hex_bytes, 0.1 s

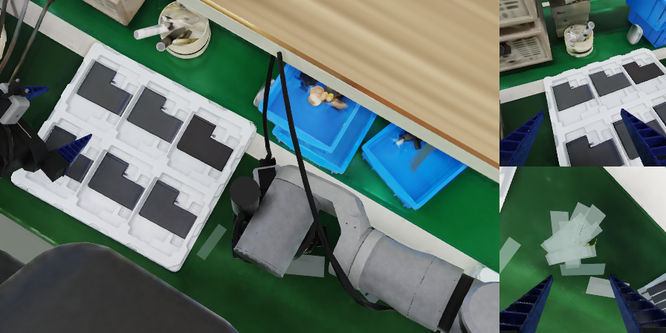R 46 1012 54, 0 100 0, 99 0 14, 77. L -287 934 254, 60 58 56, 68 0 -73, 103. Camera 1038, 0 98 18, 100 0 0

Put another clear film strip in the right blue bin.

8018028168008008003F4800800800800800800000
